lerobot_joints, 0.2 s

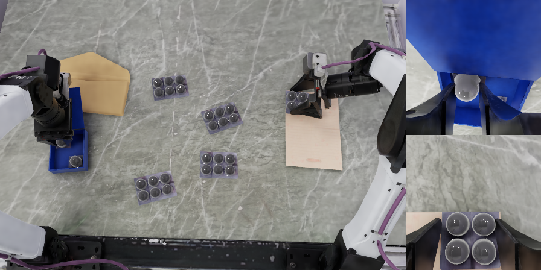R joints -9 131 89 -60 -59 -103, 401 -243 26, 4 87 -49, 100 -5 -1, 59. L joints 2 97 56 -43 -9 -5, 268 334 32, 10 15 -98, 13 -98 -14, 23. Camera 15 -10 833, 33 0 -94, 3 -100 1
{"right_j1.pos": -9.5, "right_j2.pos": 131.4, "right_j3.pos": 89.2, "right_j4.pos": -60.0, "right_j5.pos": -59.3, "right_j6.pos": -102.6, "right_grip.pos": 68, "left_j1.pos": 1.5, "left_j2.pos": 97.4, "left_j3.pos": 55.7, "left_j4.pos": -42.7, "left_j5.pos": -9.3, "left_j6.pos": -5.5, "left_grip.pos": 27}

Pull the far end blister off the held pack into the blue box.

{"right_j1.pos": -9.3, "right_j2.pos": 130.2, "right_j3.pos": 89.8, "right_j4.pos": -61.1, "right_j5.pos": -58.6, "right_j6.pos": -102.1, "right_grip.pos": 79, "left_j1.pos": 1.7, "left_j2.pos": 99.4, "left_j3.pos": 56.6, "left_j4.pos": -41.6, "left_j5.pos": -9.3, "left_j6.pos": -4.8, "left_grip.pos": 19}
